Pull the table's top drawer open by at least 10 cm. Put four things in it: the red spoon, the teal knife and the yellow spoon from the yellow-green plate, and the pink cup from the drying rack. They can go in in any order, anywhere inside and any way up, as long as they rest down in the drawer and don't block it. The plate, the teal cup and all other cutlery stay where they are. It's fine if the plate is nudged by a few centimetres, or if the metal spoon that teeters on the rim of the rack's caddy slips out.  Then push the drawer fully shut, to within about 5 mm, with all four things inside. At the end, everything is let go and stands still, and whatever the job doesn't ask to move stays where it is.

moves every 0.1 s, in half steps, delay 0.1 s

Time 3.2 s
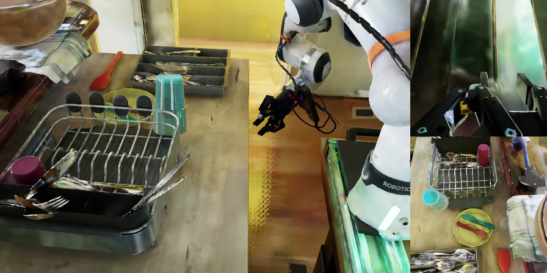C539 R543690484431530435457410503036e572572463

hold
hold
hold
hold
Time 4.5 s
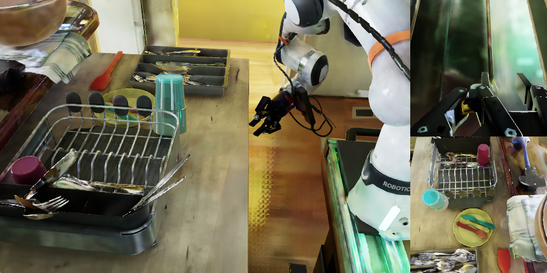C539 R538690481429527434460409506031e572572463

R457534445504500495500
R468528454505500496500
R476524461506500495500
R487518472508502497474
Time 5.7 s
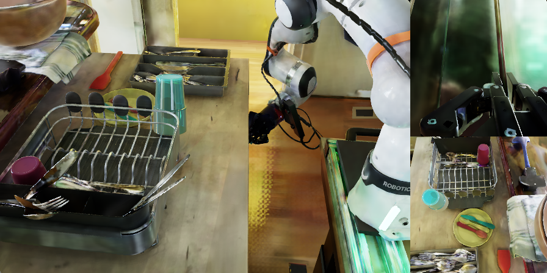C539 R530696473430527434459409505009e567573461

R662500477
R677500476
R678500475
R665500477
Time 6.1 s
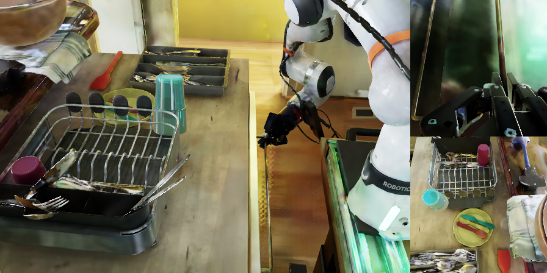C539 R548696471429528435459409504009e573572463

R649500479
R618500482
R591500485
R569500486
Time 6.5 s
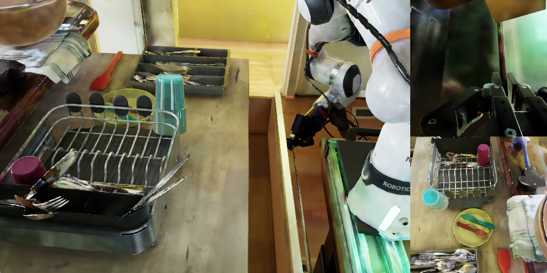C539 R568696469429530436459409504009e581572466

R558500487
R542500489
R532500489
R527500490
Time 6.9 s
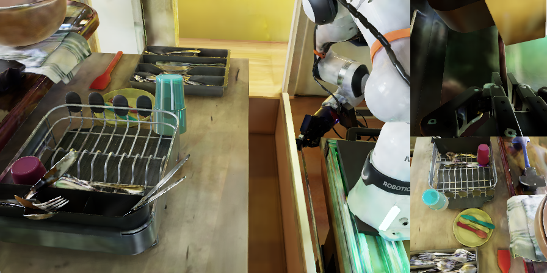C539 R573696469429530437458409504009e584573467

R524500489
R524500489
R524500489
R524500489
R523500491
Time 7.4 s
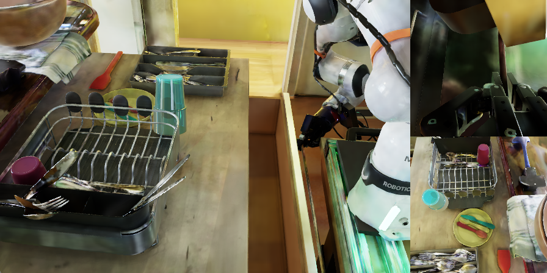C539 R574696469429530436458409504009e584573467

R523500491
R523500491
R523500491
R523500491
R523500491
R523500491
R523500491
R523500491
R523500491
R523500491499498498517
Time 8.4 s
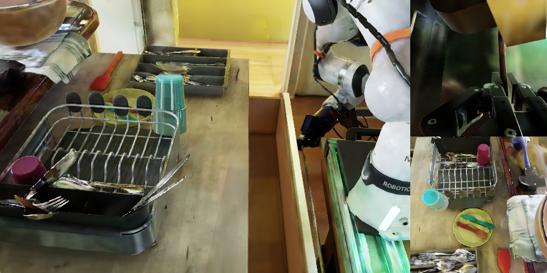C539 R574696469429529436459409504009e584573467

R524498489499498498517
R540488507500496497517
R540476530502500499508
R528438554516496491500
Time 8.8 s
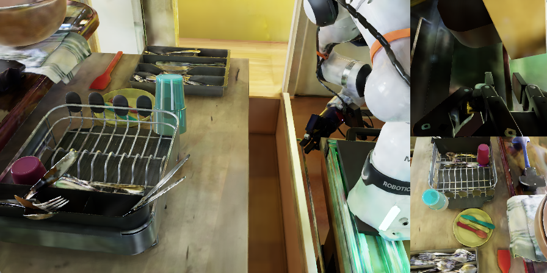C539 R579696467431530434457410504026e585573467

R517406570530490483500
R471368569544484475500
R427342562555482467500
R370336537557482465500
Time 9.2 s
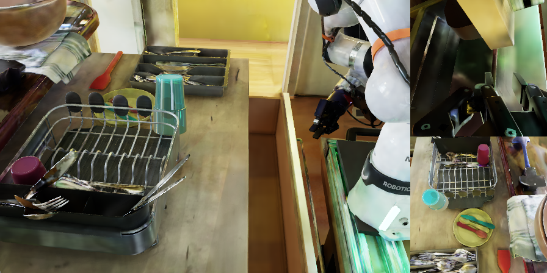C539 R586686477437543435450414491026e583563463

R333340510552484466500
R317352489550488470500
R319362478547490473500
R323370477547492475500
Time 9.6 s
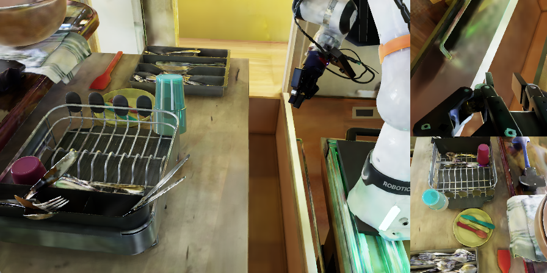C539 R566665485455569443438430464026e572535441

R327374479544492479500
R320384479544490482500
R314396478542488483500
R303416477541486485500
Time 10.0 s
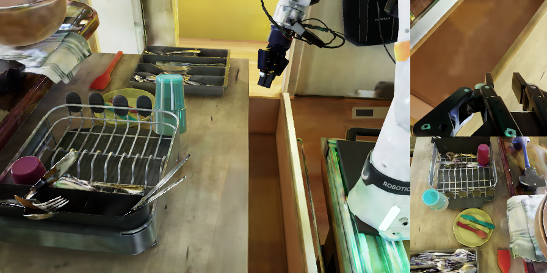C539 R541648485471585456434449445026e575519420

R297432474541484485500
R292448478539484486507
R288456483538482487507
R285470483535484487508
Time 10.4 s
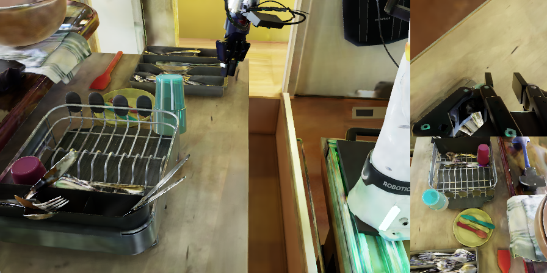C539 R513638481484594471437468429030e575515411

R284482484533484488500
R286500480529486489500
R285514475527488490500
R287528471524490492500
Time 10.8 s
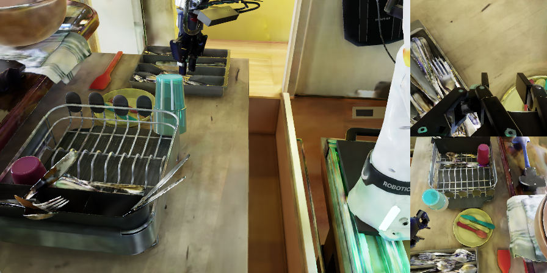C539 R485634477493599484443483420035e564519408

R288534466521490492500
R291540461518492494500
R295544455515492494500
R326538457511494494500
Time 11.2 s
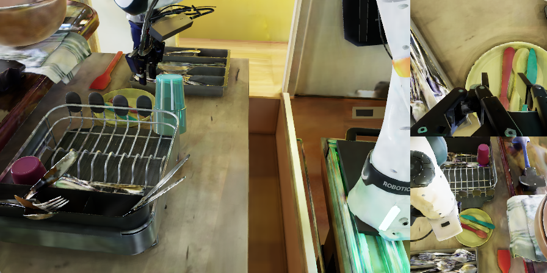C539 R457639473498600495447495415035e548531407

R354530461509496496500
R400516472
R433502480
R457492482
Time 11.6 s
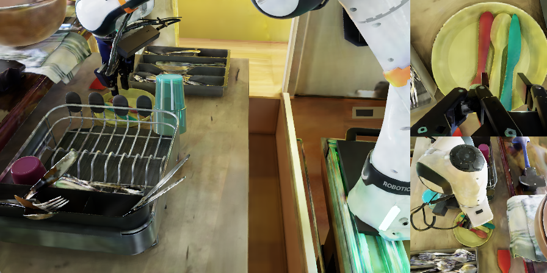C539 R440646469502600500450501413035e537543407

R468486481
R476484481
R478486477
R481490477
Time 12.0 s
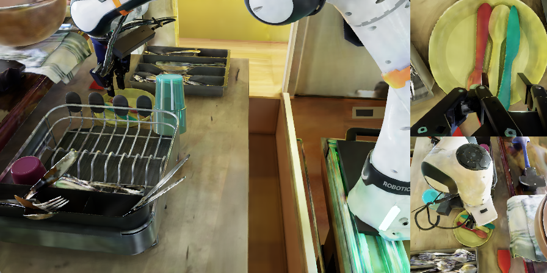C539 R438645470502600501450502413035e535545407

R486496481
R493500488
R498502494
hold
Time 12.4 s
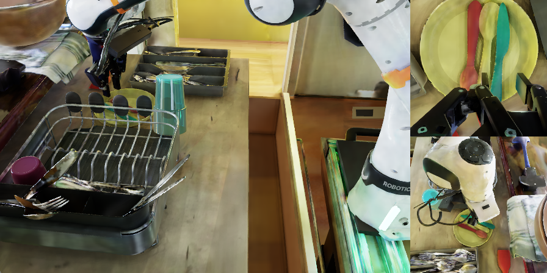C539 R436644467501600500449501414035e535545407

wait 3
R492526499498502501500
R484550499498504501500
R482568499
R478578504500504503500
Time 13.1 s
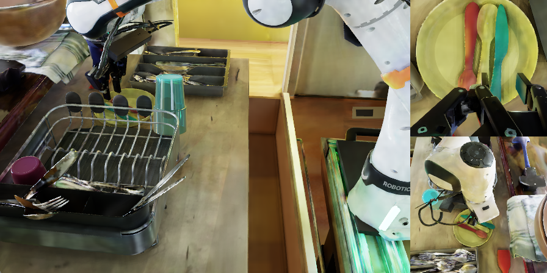C539 R436647466502600499449500414035e534547407

R477572509501504504500
R480560513502504506500
R482546513502502506500
R483536510502500506500
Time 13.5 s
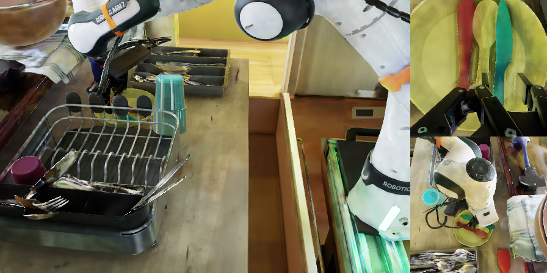C539 R435658466503600498447500415035e531552408

R484522509502500506500
R483512508502500506500
R489512506502500506465
R495512504502500506465
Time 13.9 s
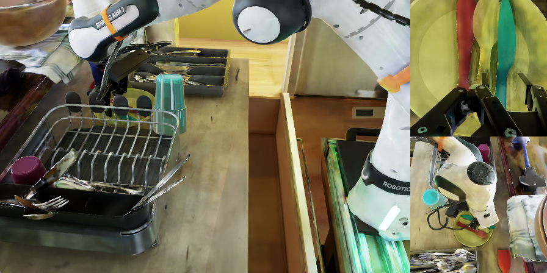C539 R435660466503600499447500415034e531554409

R497514502502500506467
R497516500501500504477
R497514500501500504486
R499514498501500504487
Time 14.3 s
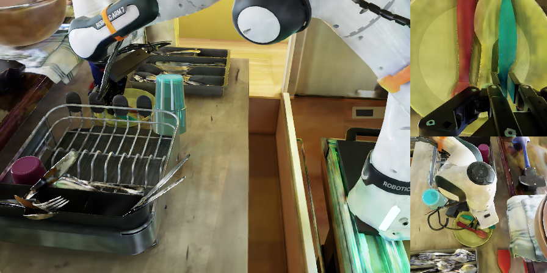C539 R434660467502600499447500415014e531554409

R500494500501500504487
R500476500
R502432499
R503388500
